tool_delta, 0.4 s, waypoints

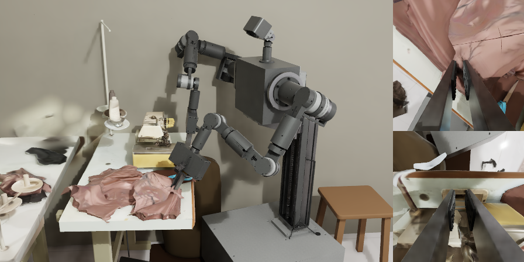R -41 764 1930, -14 99 -1, 4 0 -100, 13. L -84 783 1507, -47 87 -14, -71 -27 65, 8. Camera 845, 0 34 94, 100 0 0

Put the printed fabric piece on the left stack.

R497501500500500500499 L500500500500500500521
